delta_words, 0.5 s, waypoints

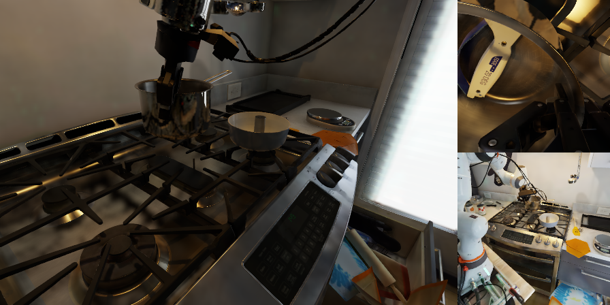R -124 151 463, -26 96 8, 3 9 -100, 8. Camera 333, 2 45 89, 100 -4 0

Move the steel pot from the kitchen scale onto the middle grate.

R left 3 down 54 away 1 cw 1 close 8
